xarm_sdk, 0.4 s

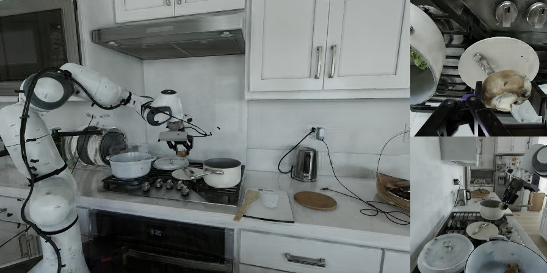R 548 162 209, 32 27 -91, -70 71 -3, 54. Camera 52 -815 476, 54 83 -16, 84 -55 -1
arm.set_servo_cartesian([548.0, 162.2, 208.8, -177.8, 24.8, -134.4])
arm.set_gripper_position(532)

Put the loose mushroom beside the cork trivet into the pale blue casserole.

arm.set_servo_cartesian([512.2, 218.2, 215.5, -178.0, 25.3, -125.0])
arm.set_gripper_position(528)
